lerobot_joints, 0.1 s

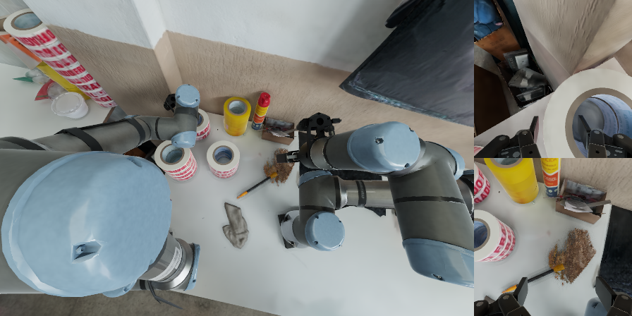R joints -17 -29 -132 -102 71 72, 249 -247 270, 34 0 -94, 0 -100 0, 87. L joints -100 -108 -118 -31 105 -48, 543 147 74, 27 22 -94, 64 -77 0, 55. Camera 77 7 751, 37 -12 -92, -15 -99 7
{"right_j1.pos": -16.6, "right_j2.pos": -29.1, "right_j3.pos": -132.5, "right_j4.pos": -102.3, "right_j5.pos": 71.0, "right_j6.pos": 71.8, "right_grip.pos": 100, "left_j1.pos": -99.8, "left_j2.pos": -108.1, "left_j3.pos": -117.9, "left_j4.pos": -30.8, "left_j5.pos": 105.0, "left_j6.pos": -48.4, "left_grip.pos": 62}

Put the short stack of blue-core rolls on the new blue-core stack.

{"right_j1.pos": -16.6, "right_j2.pos": -29.1, "right_j3.pos": -132.5, "right_j4.pos": -102.3, "right_j5.pos": 71.0, "right_j6.pos": 71.8, "right_grip.pos": 100, "left_j1.pos": -99.7, "left_j2.pos": -108.6, "left_j3.pos": -118.3, "left_j4.pos": -29.9, "left_j5.pos": 104.9, "left_j6.pos": -48.3, "left_grip.pos": 16}
